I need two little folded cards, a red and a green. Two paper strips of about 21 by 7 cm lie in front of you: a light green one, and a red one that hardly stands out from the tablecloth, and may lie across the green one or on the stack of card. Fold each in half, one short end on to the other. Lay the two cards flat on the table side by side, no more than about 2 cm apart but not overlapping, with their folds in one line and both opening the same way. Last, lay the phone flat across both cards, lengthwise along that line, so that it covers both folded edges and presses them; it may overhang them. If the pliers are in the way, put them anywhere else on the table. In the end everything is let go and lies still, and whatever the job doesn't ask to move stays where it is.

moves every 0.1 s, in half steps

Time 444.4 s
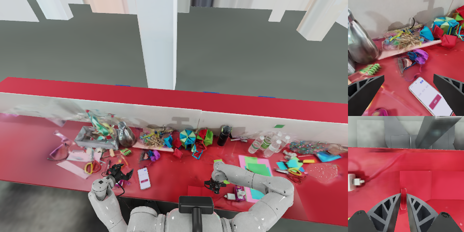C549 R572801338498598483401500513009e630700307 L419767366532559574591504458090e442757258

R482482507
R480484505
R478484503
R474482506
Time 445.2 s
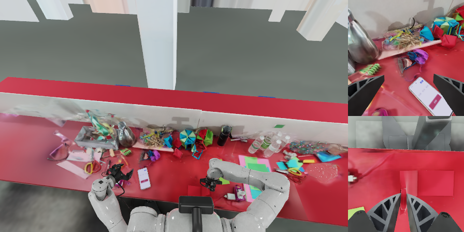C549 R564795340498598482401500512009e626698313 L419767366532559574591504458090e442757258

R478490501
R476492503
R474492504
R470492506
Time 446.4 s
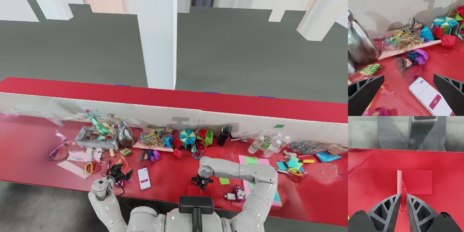C549 R549794342498599483401500512009e616697323 L419767366532559574591504458090e442757258

R476506501
R476508501
R474512502
R472514500
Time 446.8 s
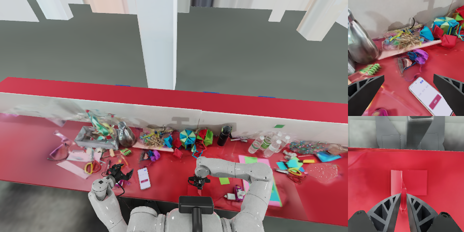C549 R544795342498599483401500512009e612699326 L419767366532559574591504458090e442757258

R478512499e479498515
R478514501e477500515
R480516503
R476518501
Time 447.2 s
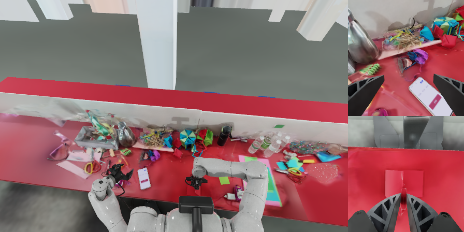C549 R540798343498598483401500512009e608700329 L419767366532559574591504458090e442757258

R482516499
R482518501
R482522503
R480524501
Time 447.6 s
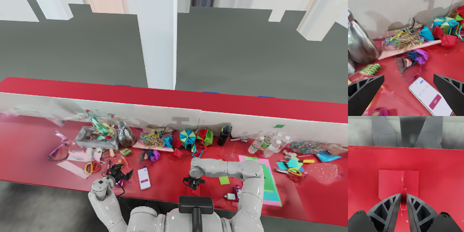C549 R536801343498598483401500512009e604702330 L419767366532559574591504458090e442757258

R486518501
R486520499
R486524501
R484528499
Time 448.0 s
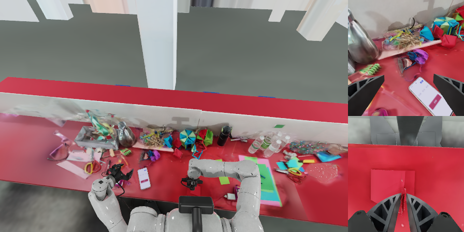C549 R533805344498598483401500512009e601704332 L419767366532559574591504458090e442757258

R490522501
R492524498
R490528501
R490530499
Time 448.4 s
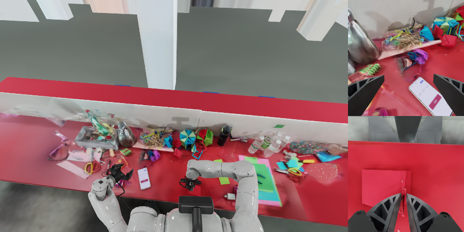C549 R531810344498599483401500512009e598707332 L419767366532559574591504458090e442757258

R492522498
R496522498
R494528498
R496530498
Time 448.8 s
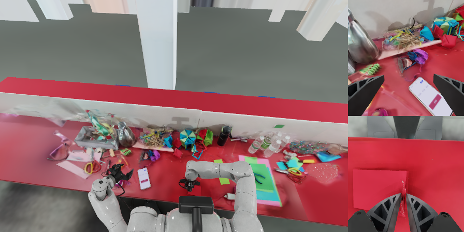C549 R530815344498599483401500512009e595710333 L419767366532559574591504458090e442757258

R496524496
R498512498500498500511
R500506498500498500511
R500502498500498500508
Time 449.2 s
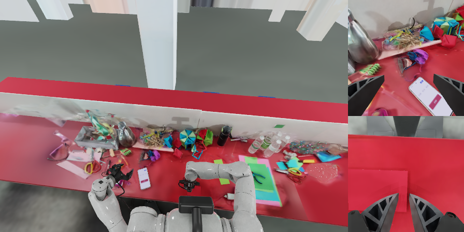C549 R530817344498599483401500511018e594711333 L419767366532559574591504458090e442757258

hold
hold
hold
R500490498500500500508
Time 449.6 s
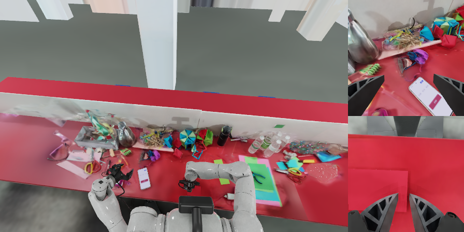C549 R530817344498599483401500511020e594711333 L419767366532559574591504458090e442757258

R500478498500500500508
R500474502500502500505
R500472504
R502470502
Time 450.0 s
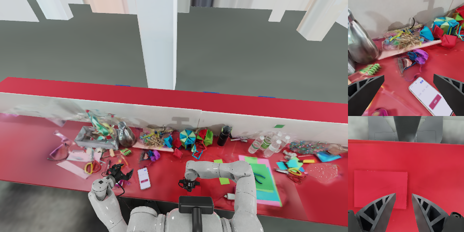C549 R529812344499598483401500511026e595709333 L419767366532559574591504458090e442757258

R500468502
R500468502
R500468504
R500480504
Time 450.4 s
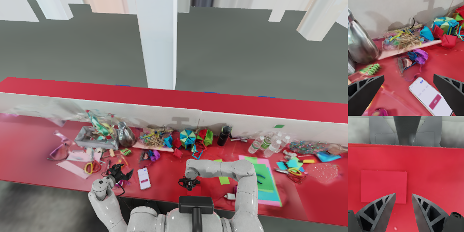C549 R529806344498598483401500511026e597706333 L419767366532559574591504458090e442757258

R500492502
hold
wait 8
R508502506500504500500e506500498
R527506514502520500500e521498491
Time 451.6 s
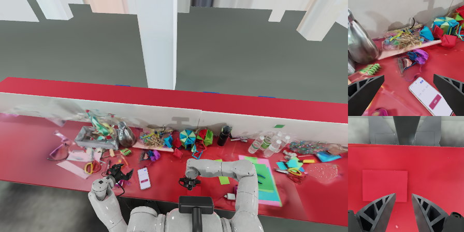C549 R531806345498599483401500515026e599705332 L419767366532559574591504458090e442757258

R554512529506540498500e543498481
R586518537508558494500e560498470
R613522541509570491500e572498460
R639524538511578489500e579496449
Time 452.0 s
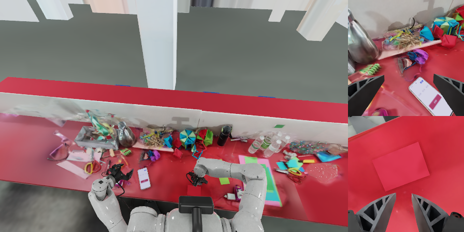C549 R549809353497600492417502556026e610705326 L419767366532559574591504458090e442757258

R658524529511584485500e581494441
R671520518513584483500e576494433
R675516503513580481500e570492432
R665512486511572479500e560492434
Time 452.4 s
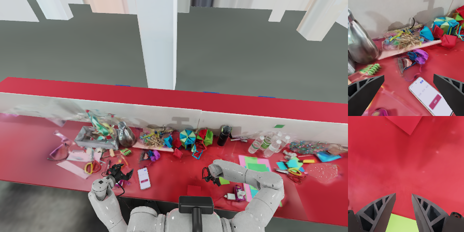C549 R583812357507600501463502593026e625703313 L419767366532559574591504458090e442757258

R645506479509560479500e547494441
R609502477505544486500e535496454
R567504480504526492500e520498471
R527504488502510496500e507500488
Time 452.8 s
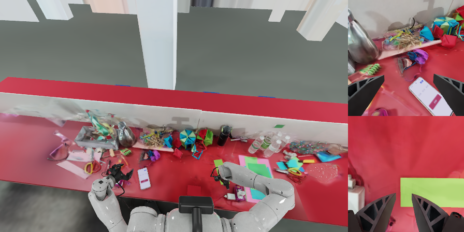C549 R602812354517599502489500599026e631702305 L419767366532559574591504458090e442757258

R506502494
hold
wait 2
R500508500
R502512500
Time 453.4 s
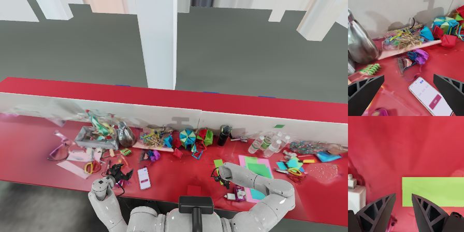C549 R602813353517598502490500599026e631702305 L419767366532559574591504458090e442757258

R502514502
R500512502
R498512500
R498512500
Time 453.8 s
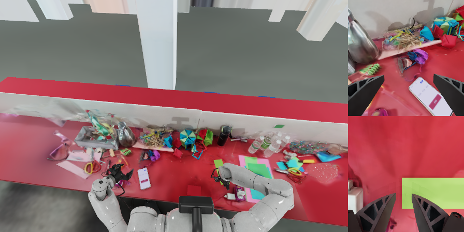C549 R603815353518598502490500599026e631703305 L419767366532559574591504458090e442757258

R498508500
R498506502
R498508500
R498510500
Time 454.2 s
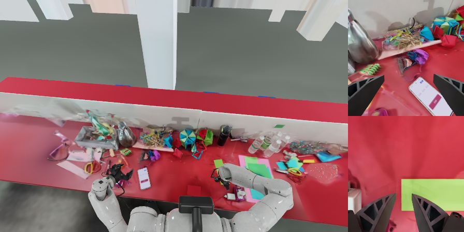C549 R603817353518598502490500599026e631704306 L419767366532559574591504458090e442757258

R498510500
R498510500
R498510500
R498510500
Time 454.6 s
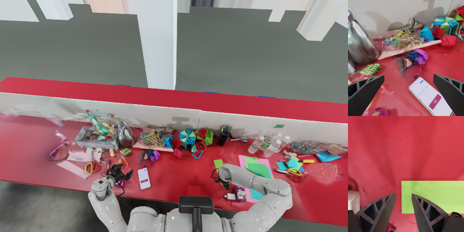C549 R603818353518598502490500599026e630705306 L419767366532559574591504458090e442757258

R498510500
R498510500
R496508500
R496504500
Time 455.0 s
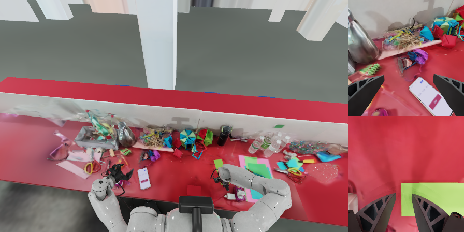C549 R603819353518598502490500599026e630705307 L419767366532559574591504458090e442757258

hold
hold
hold
R498502500500498500480
R498502500500498500480
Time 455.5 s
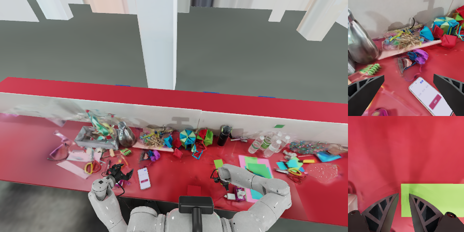C549 R602820354517598502489500599013e630705307 L419767366532559574591504458090e442757258

R500502500500498500489
hold
hold
hold
R500488502
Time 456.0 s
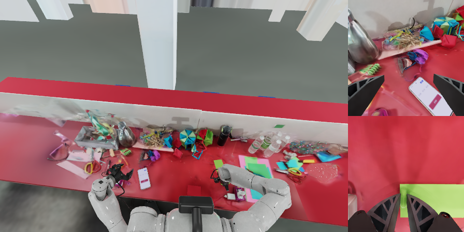C549 R602820353517598502489500599009e630705307 L419767366532559574591504458090e442757258

R500476502
R500468506
R502468504
R502478504
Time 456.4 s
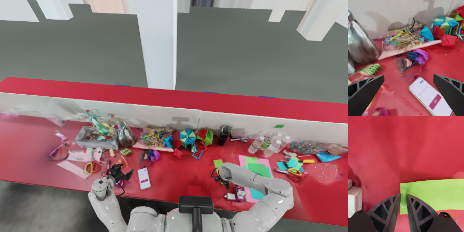C549 R602814354517598502488500599009e631703306 L419767366532559574591504458090e442757258

R500480506
R500474508
R499468512
R501468512
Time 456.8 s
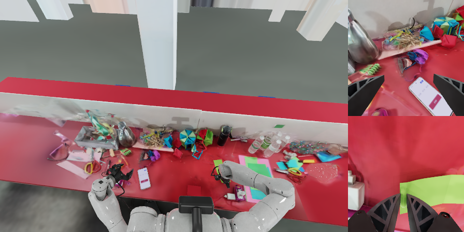C549 R602810355517598502488500599009e631701305 L419767366532559574591504458090e442757258

R500480508
R500490504
R500496502
R500496502
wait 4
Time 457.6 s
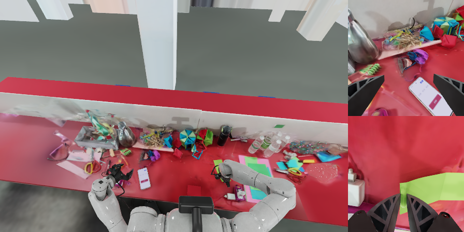C549 R602808356517598502488500599009e632700305 L419767366532559574591504458090e442757258

hold
R494500500500490500500
R486500501500478500500
R482502499498474500500
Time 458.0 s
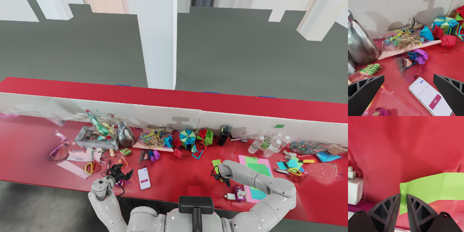C549 R601808356517598504479500598009e632699305 L419767366532559574591504458090e442757258

R480502499498474500500
R480500499500474500500
R480500497500472500500
R480502499498472500500
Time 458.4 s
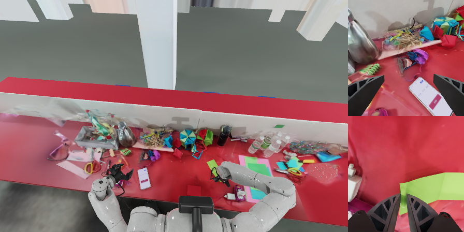C549 R597808357516598507461500592009e631699306 L419767366532559574591504458090e442757258

R480502499498474500500
R480500499500474500500
R480502497500472500500
R480502499500472500500
